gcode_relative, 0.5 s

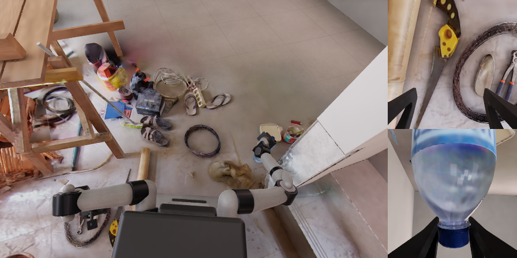R 529 -507 303, 49 -67 -56, 80 60 -1, 32. L 51 477 232, -22 -6 -97, -32 95 1, 73. Camera -107 -7 1415, 52 0 -85, 4 -100 3

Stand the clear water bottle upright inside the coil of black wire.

T1 G91 G1 X57.7 Y59.1 Z67.1 A0.2 B0.3 C7.9 S0.0
T2 G91 G1 X0.0 Y0.0 Z0.0 A0.0 B0.0 C0.0 S74.6
